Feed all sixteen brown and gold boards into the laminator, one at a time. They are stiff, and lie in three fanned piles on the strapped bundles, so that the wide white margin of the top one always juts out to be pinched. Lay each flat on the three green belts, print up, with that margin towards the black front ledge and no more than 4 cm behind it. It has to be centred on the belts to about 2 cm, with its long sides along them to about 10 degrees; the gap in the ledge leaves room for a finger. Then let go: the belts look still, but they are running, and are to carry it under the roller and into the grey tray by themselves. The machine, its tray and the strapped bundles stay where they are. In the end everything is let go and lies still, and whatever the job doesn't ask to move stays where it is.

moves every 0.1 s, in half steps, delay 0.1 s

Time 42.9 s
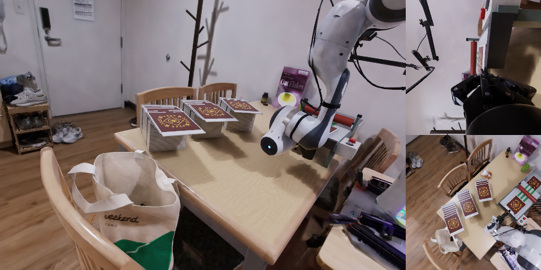C525 R635578474573500568502600498004e617464410

R503500518504494504497
R503500518504494504497
R503500518504494504497
R505500514
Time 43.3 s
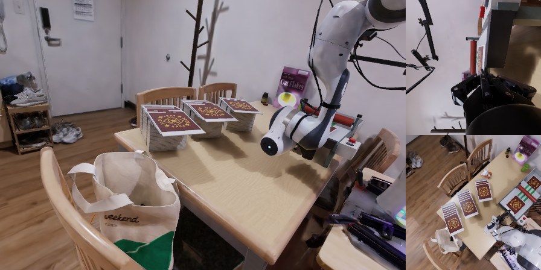C525 R635579476573500569501600498004e617464410

R508500508
R506500502
R504498498
hold
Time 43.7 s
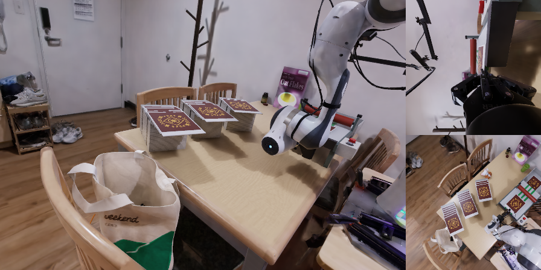C525 R636579477572500569500600499004e617464411

hold
hold
R498498498
R498496500
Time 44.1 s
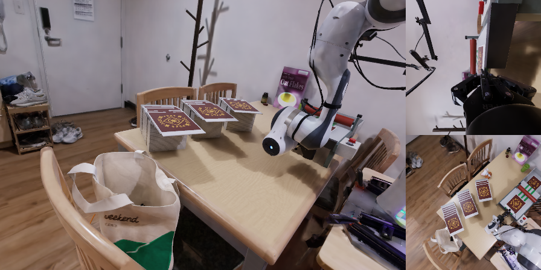C525 R636579477572500570500600499004e617464411

R498496500
R498496500
R498496500
R498496500
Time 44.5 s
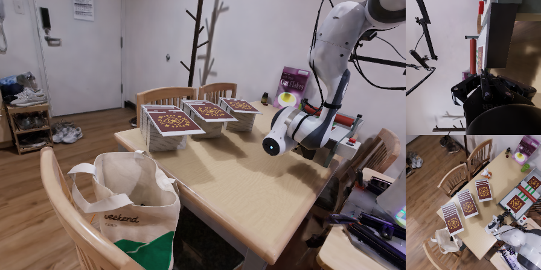C525 R636579477572500570500600499004e617464411

R498496498
hold
hold
hold
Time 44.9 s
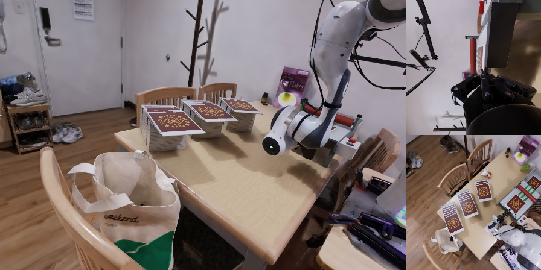C525 R636579477572500570500600499004e617464411

hold
hold
hold
hold
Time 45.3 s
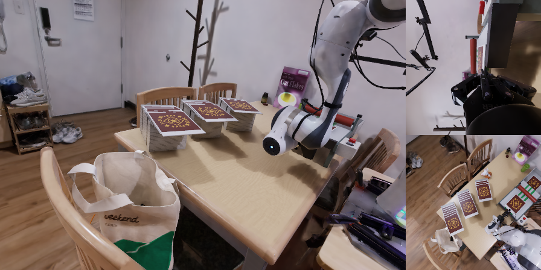C525 R636578477571500570500600499004e617464410

hold
hold
hold
hold
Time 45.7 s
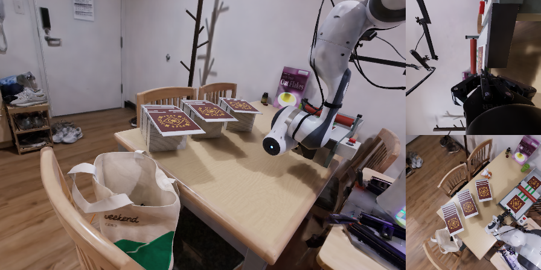C525 R636578477571500570500600499004e617464410

hold
R500502500500502500527
R500502500500502500527
R500502500500502500525
